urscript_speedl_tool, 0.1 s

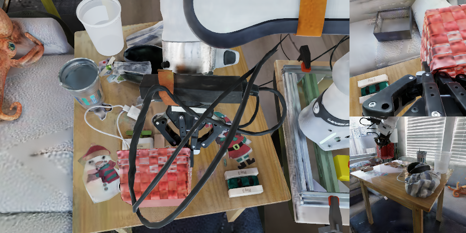R 23 499 160, 1 74 -67, -99 11 10, 4. Camera 660, -1 89 45, 100 1 0

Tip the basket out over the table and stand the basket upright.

speedl(in_tool([-0.049, -0.058, -0.029, -0.17, -0.67, -0.08]), a=5)
rq_move(255)
